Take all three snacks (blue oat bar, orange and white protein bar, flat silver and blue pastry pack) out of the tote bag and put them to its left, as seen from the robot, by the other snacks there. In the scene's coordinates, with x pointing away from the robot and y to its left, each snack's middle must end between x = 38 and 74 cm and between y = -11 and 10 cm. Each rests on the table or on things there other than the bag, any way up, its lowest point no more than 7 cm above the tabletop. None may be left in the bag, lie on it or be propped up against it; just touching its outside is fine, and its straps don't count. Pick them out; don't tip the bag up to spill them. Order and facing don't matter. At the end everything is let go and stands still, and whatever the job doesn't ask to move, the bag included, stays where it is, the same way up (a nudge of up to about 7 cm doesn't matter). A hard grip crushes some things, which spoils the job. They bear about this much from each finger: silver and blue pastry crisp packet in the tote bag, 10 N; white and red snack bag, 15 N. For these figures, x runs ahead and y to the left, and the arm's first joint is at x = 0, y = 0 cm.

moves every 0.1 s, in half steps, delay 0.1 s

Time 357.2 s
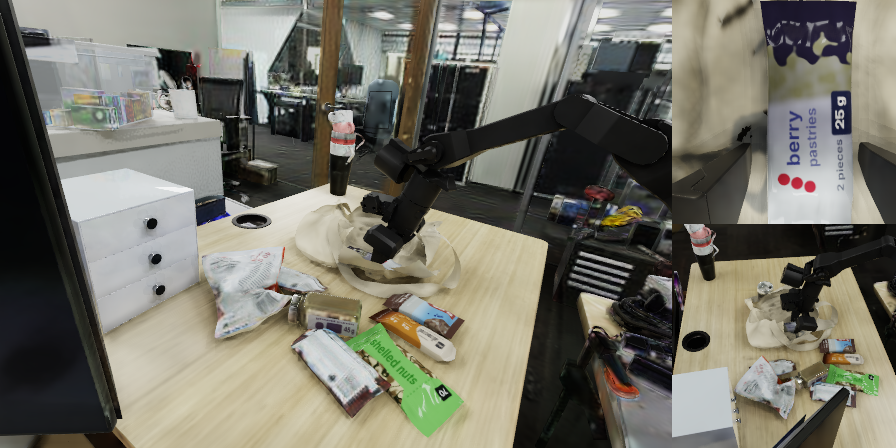C523 R527583399467594514548504587055

R502510499
R502508499
R502506499
R501506498
R504508499
R504508499
R502504499
R501506498
R504508499
R504508499
R504506499
R501506498
R502506499
R501506498
R501506498
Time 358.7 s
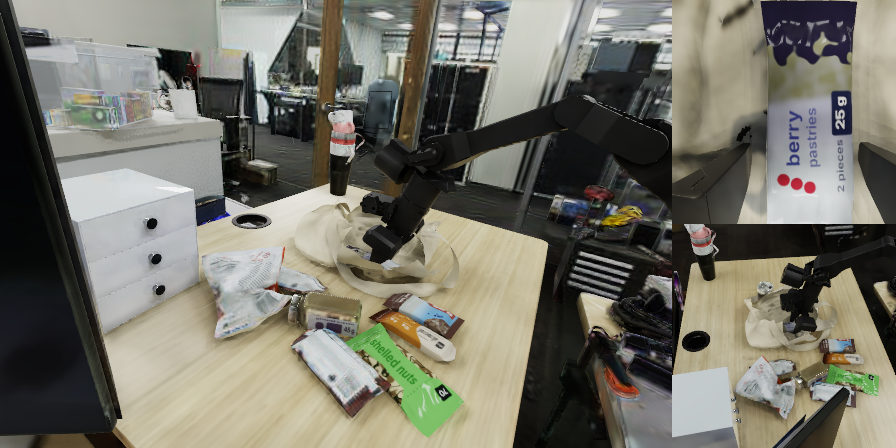C523 R527583400466593514548504587055

R504508499
R504508499
R502504499
R501506498498500499495
R501506498499500498495
R502506499499500498495
R505508503499502498495
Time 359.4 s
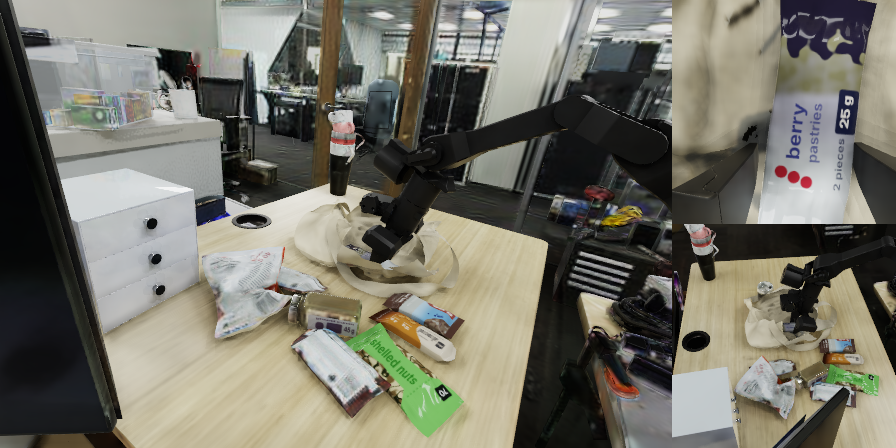C523 R526583399466593514548505588049

R502506499500500500495
R504506501499500498495
R504506499499500498495
R504506499498500499495
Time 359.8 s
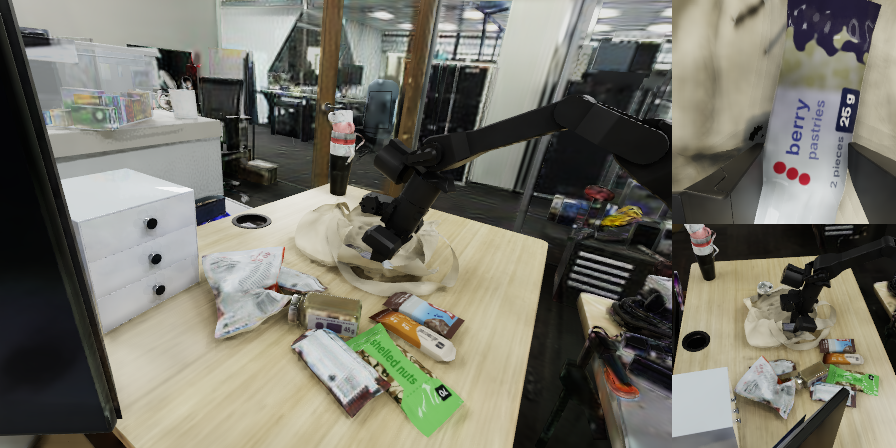C523 R526583399466593514548505588041

R504508501498502499495
R504508499499502498495
R504506501499500498495
R504488501499500498508
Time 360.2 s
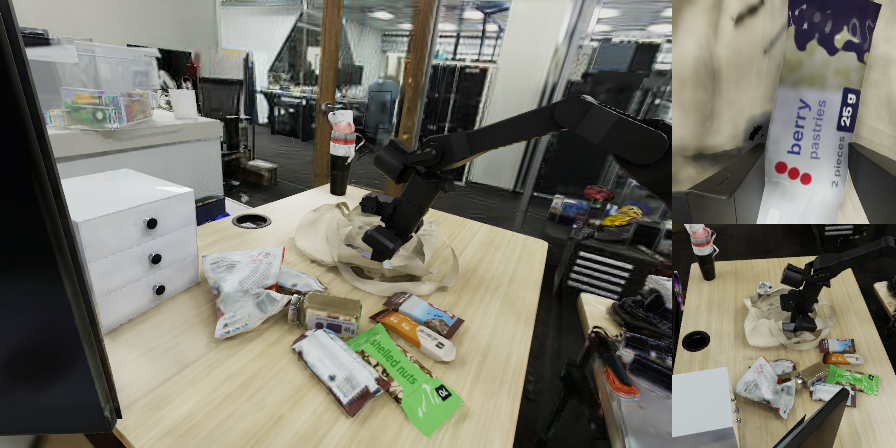C523 R526583399466593514548505588040

R504474499
R507440496503502497500
R502406493
R507382488506500498500
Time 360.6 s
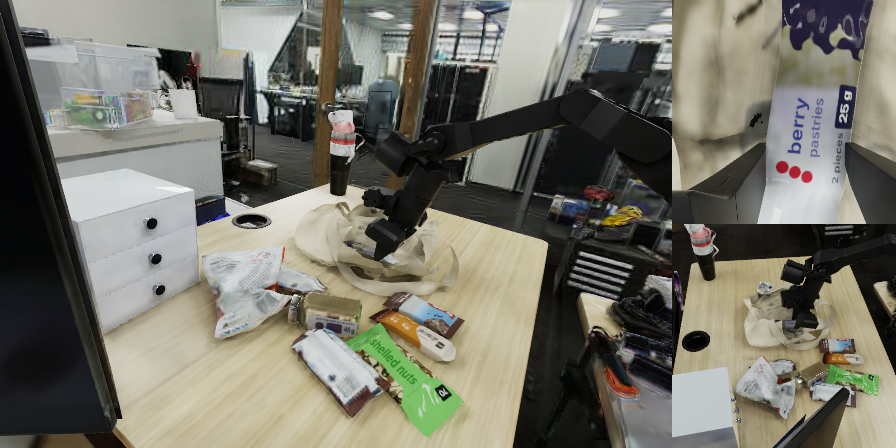C523 R528577399469594514549503587039

R511378478
R513408478
R510434483
R504470493500500500496
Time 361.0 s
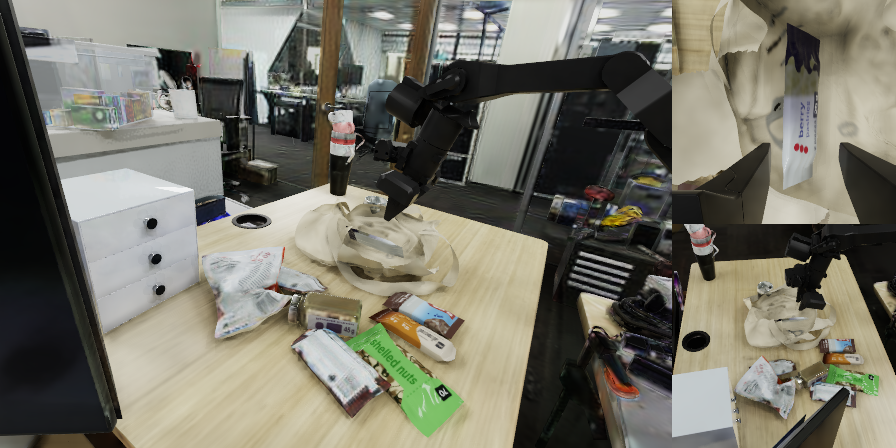C523 R529556396469594516548501588036

R502488499
R500500500
R500500500
hold
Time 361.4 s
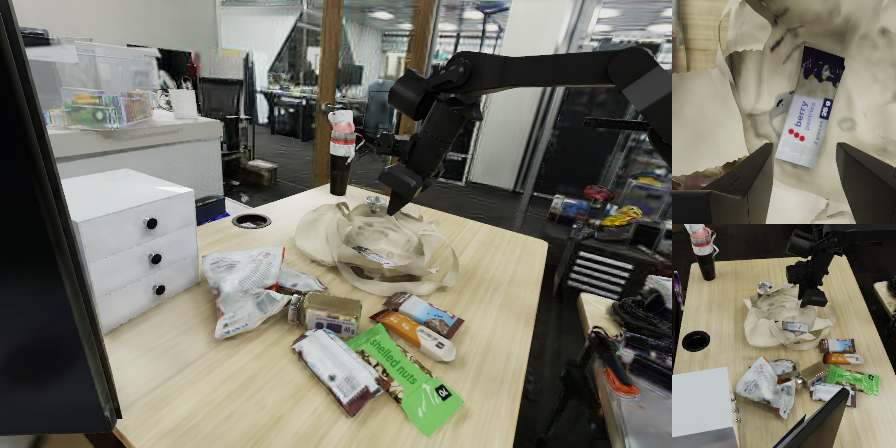C523 R530554395470594515548501588032

R498492501
hold
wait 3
R499514504498506501505
R498534507496510499505
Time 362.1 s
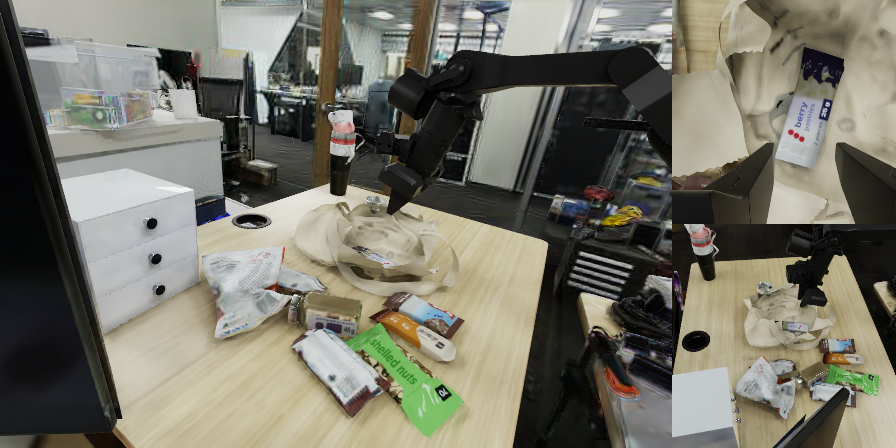C523 R529554395469594516549501587032

R495562514495518497511
R493582519493524496508
R490594517493526498510
R492594515493522498505
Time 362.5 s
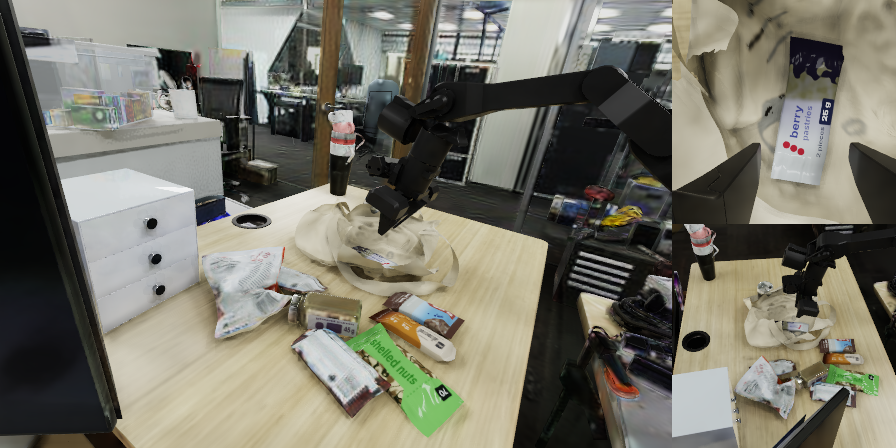C523 R529567398474595516560503580046

R495580512496514499500
R496564507498506499500
R499544504
R501532502
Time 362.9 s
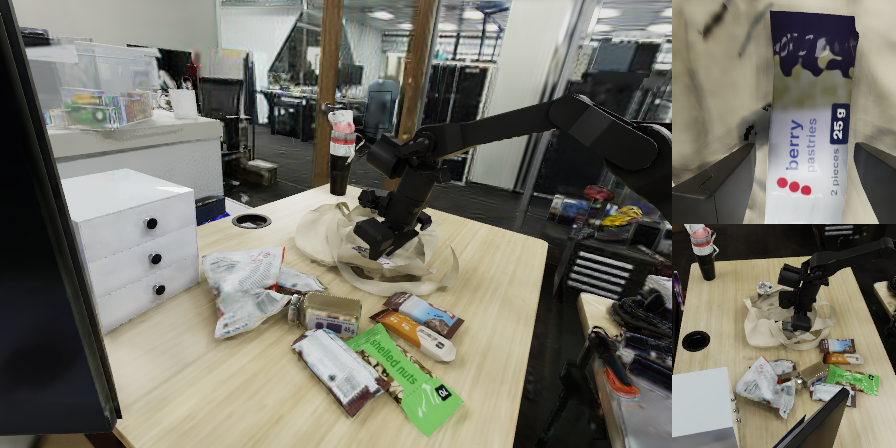C523 R528582400476596515567504574051

R501514502
R502510499
R501508498
R502508499
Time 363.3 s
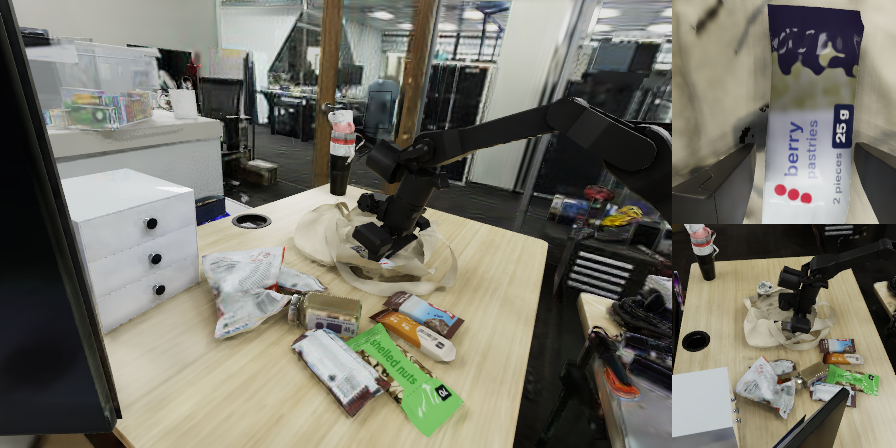C523 R527583400475596516567504574051

R502508499
R502508499
R502508499
R504508499
R502508499
R502508499
R504508499
R502508499
R504510499
R501508498
R504506499
R502508499493502506500
R504510499488504509500
R504510499489504507495
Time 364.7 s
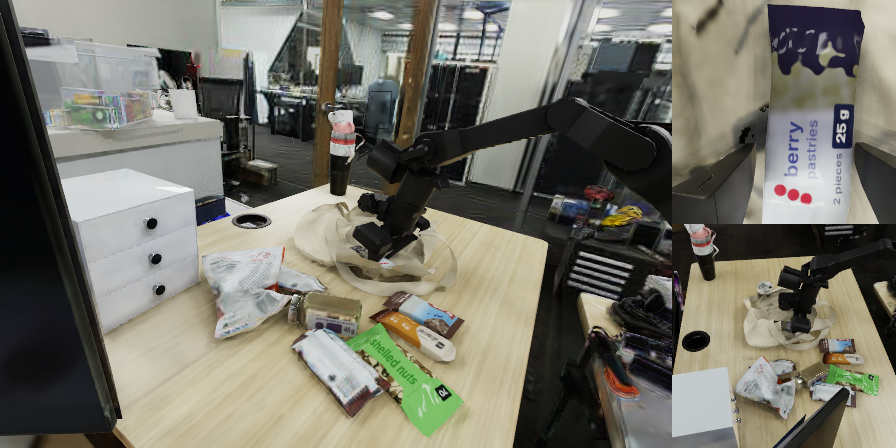C523 R527583400473595515567507574051

R503508497496502501495
R501510496498500499495
R501510496498500499495
R503510495498500499495
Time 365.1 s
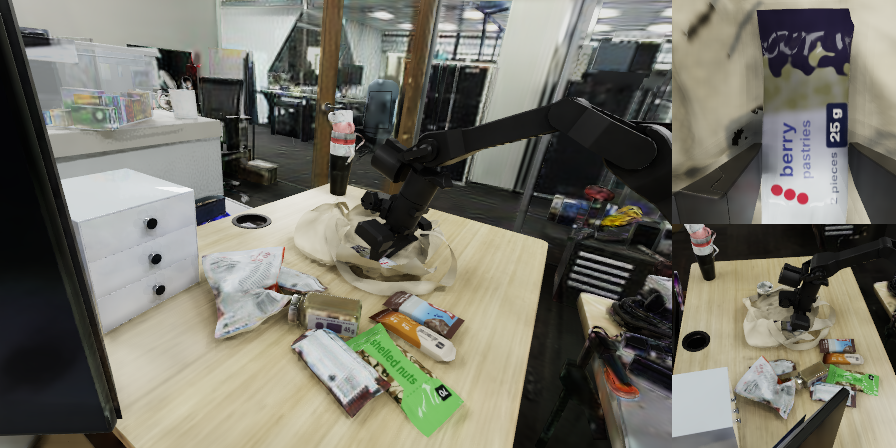C523 R528583401471595514568510573042

R501510496498500499495
R502508499498500499495
R501506498498500499495
R501508498498500499508
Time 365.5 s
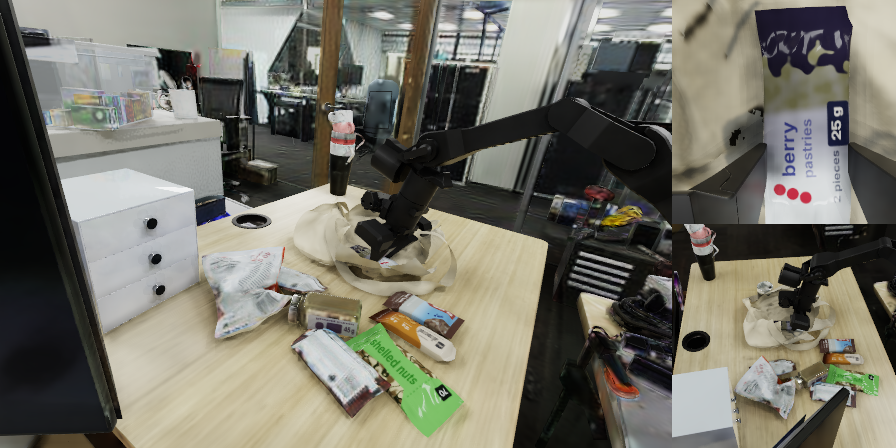C523 R528583401471595513568510572038

R501506498
R503508497
R503508497
R501508496
R503508497
R501508498
R499506498
R501508496
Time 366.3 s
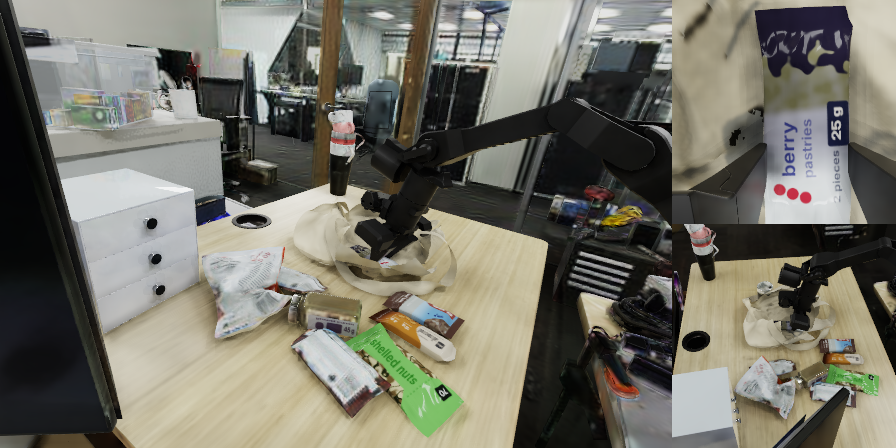C523 R528583401471595513568510572039

R501506496
R501510496
R503510497
R501506496
R501496496499498498500
R503482497501500498500
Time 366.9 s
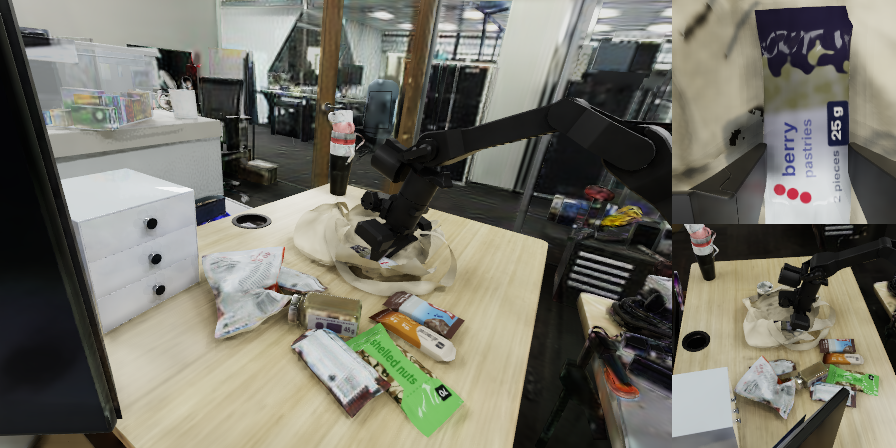C523 R528583401471595513568510572039

R501468498503500497500
R499456498505500497500
R500424500510500497500
R501402496512500497500
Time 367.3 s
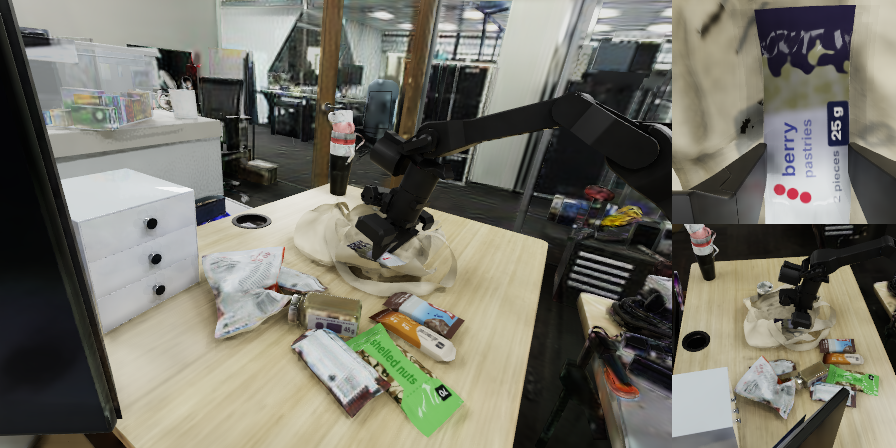C523 R528578399474596513568508573039

R503394487512500499500
R503394481511502501500
R504420482508502500500
R501442487506500500500
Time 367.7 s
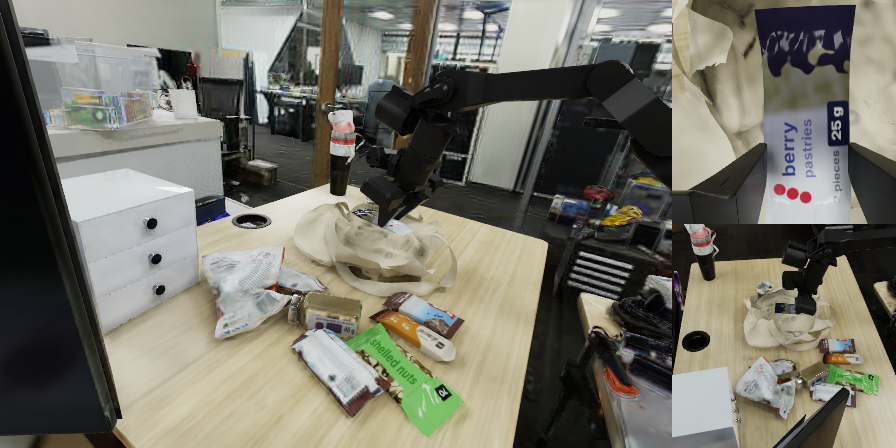C523 R528559397475595520568502573039

R501470496
R500488500
R501494502
R501494502
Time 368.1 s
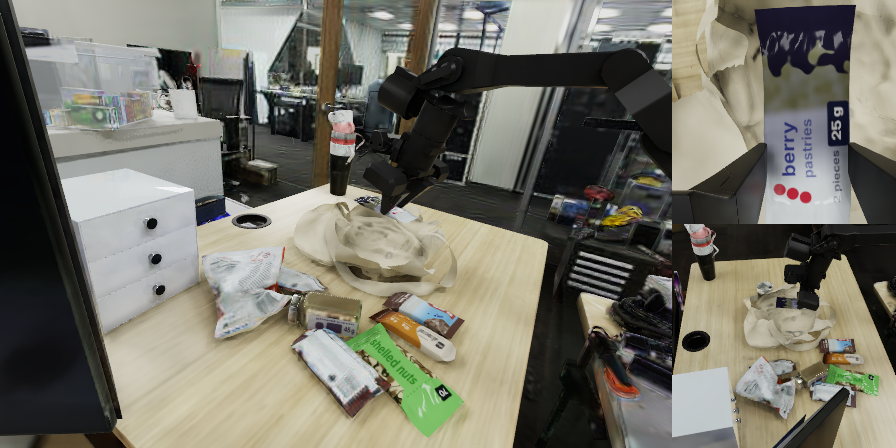C523 R528554396476595522568501573039

R501494502
R498494501
R501496502
hold
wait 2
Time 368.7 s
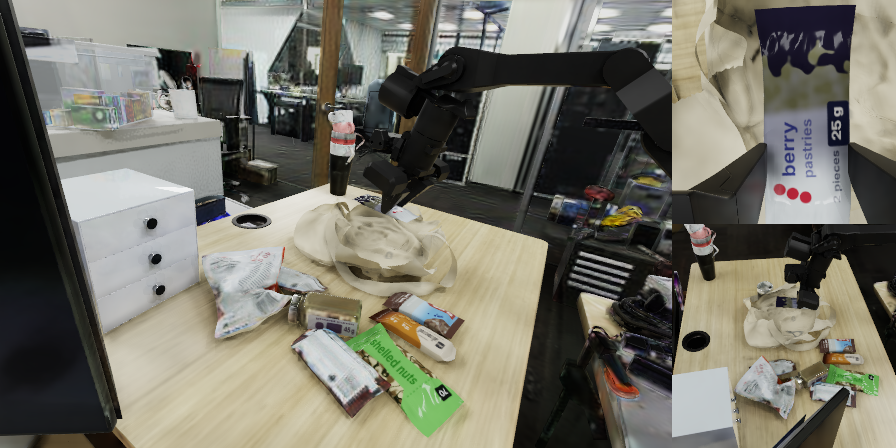C523 R528553396475594522568501573039

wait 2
R504500484
R512504468498498499500
R525508437497498497500
R533508415497496495500
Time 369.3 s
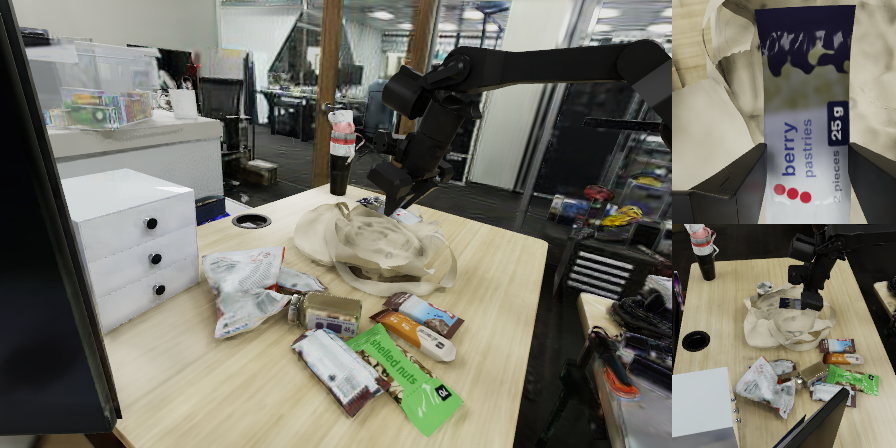C523 R530553391476595521567501574039

R544510393495496495500
R549508381495494495500
R547532382495494495500
R543550391497494495500
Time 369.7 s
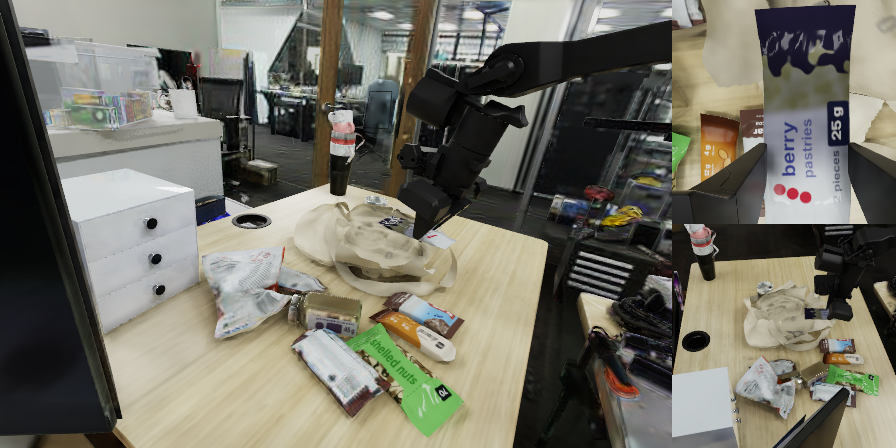C523 R539555370478596518565501576039

R528582434
R510600477
R502588499
R497566503
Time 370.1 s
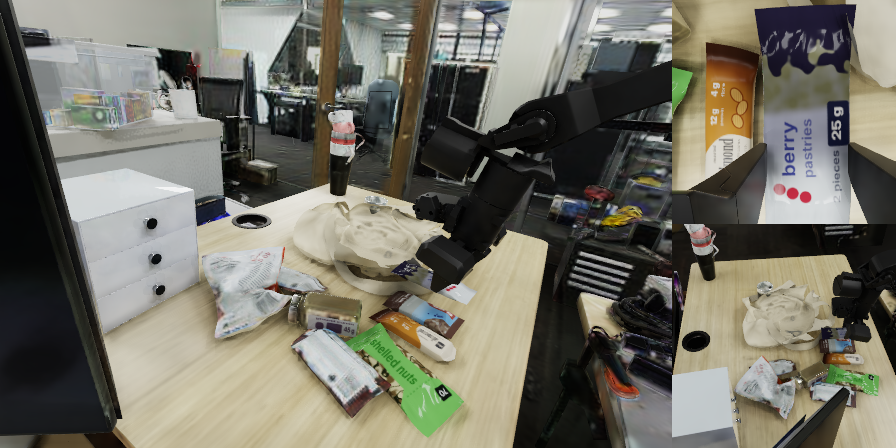C523 R544570358479596516563500577039

R495544505
R491534506
R497518503498500501514
R501508502498500501512
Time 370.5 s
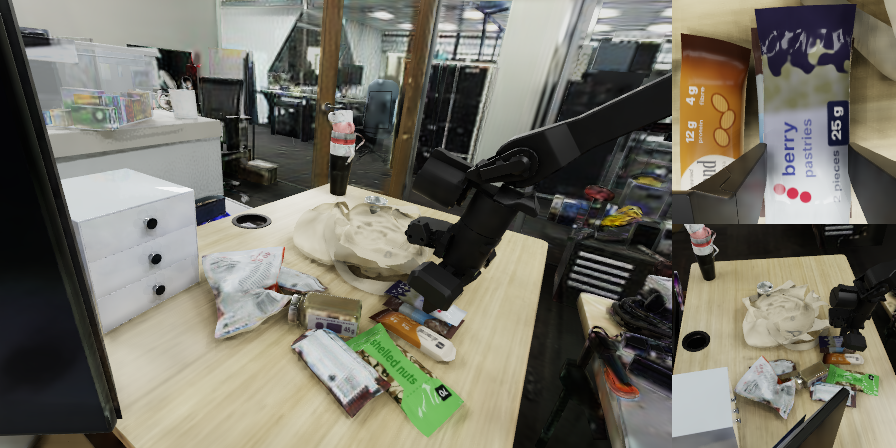C523 R543578359479596517563500577042

R502502499500500500505
hold
hold
hold
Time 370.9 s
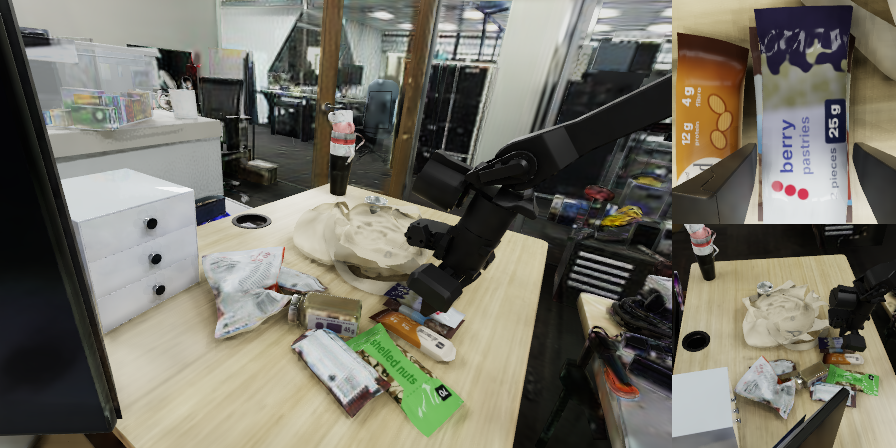C523 R543579359479596516563501577050

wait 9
R500478500
R500456500
R504414491503500503505
R509384481504500507505
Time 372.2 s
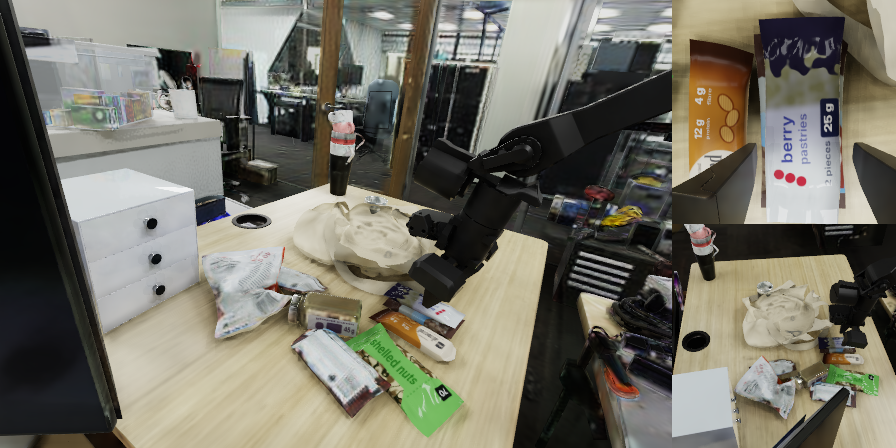C523 R543573359479596516563501578051

R517376462510500514513
R522382451515500519511
R518414458514500515509
R513442470509500510500
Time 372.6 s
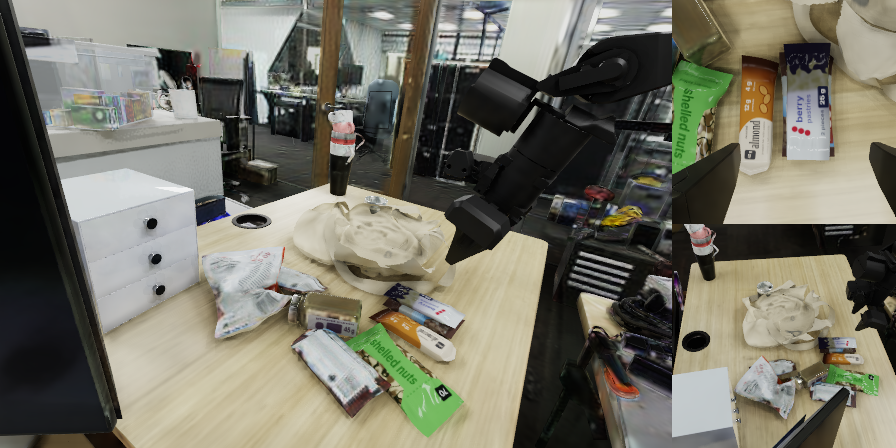C523 R546549352469592524563501578067

R509474487
R503492497
hold
hold
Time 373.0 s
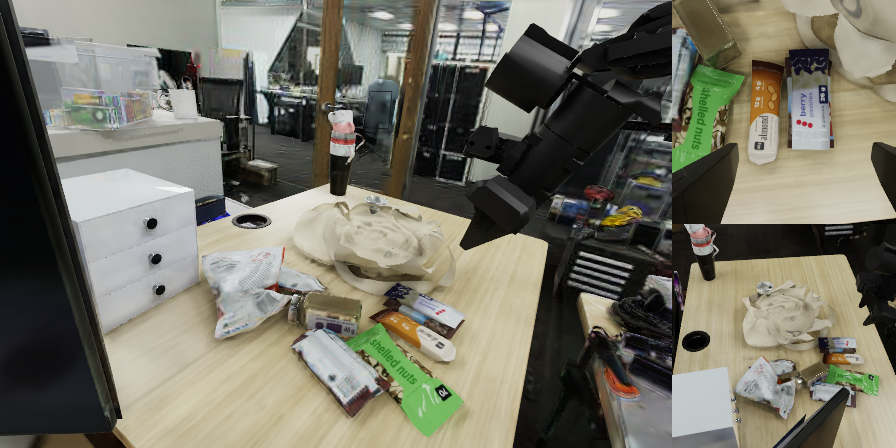C523 R547544349467590526563501578069

hold
hold
hold
hold
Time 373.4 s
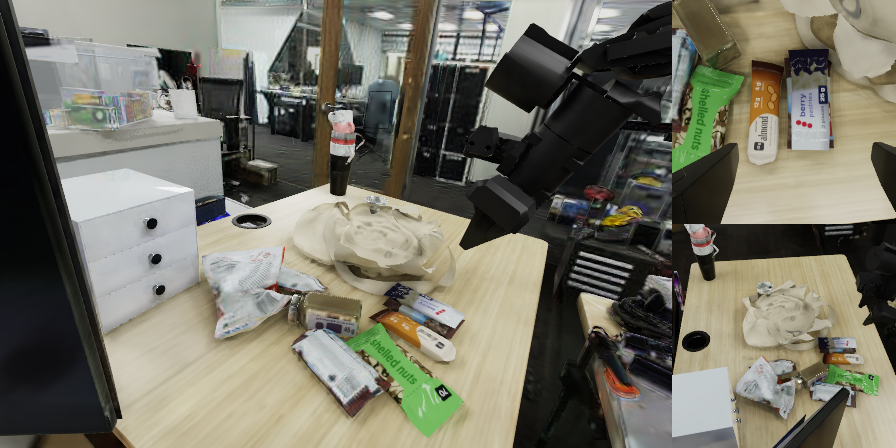C523 R547544349467590527563501578069

hold
hold
hold
hold
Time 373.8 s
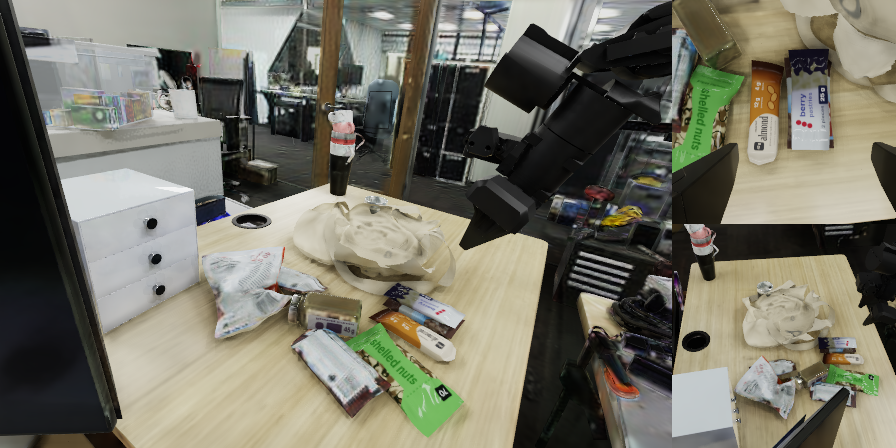C523 R547544349467590527563501578069

hold
hold
hold
hold
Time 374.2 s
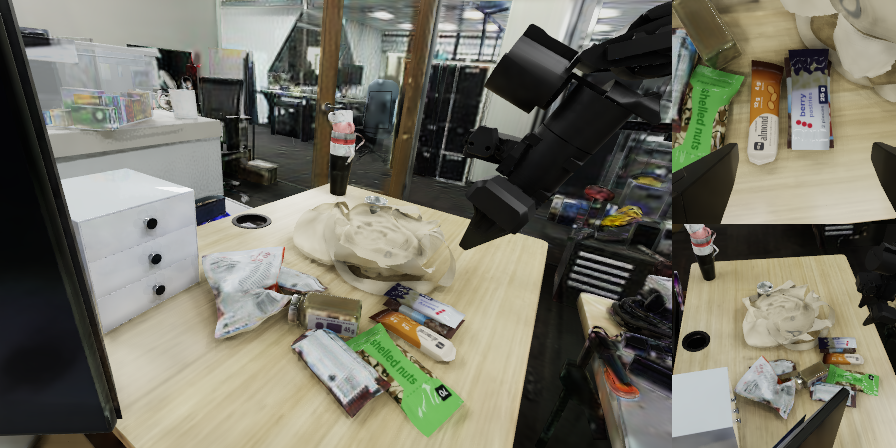C523 R547544349467591526563500578069

done
